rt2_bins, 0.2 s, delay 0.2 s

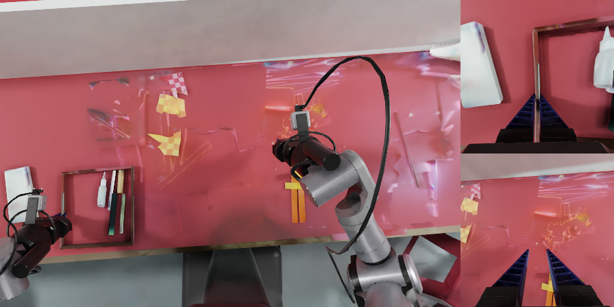R 422 -164 112, 46 18 -87, 15 -98 -12, 39. L 200 513 13, 35 7 -93, 3 -100 -6, 11. Camera 298 4 964, 10 -1 -100, 0 -100 1

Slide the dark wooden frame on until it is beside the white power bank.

0 128 128 128 128 128 128 157 128 137 128 128 128 128 241
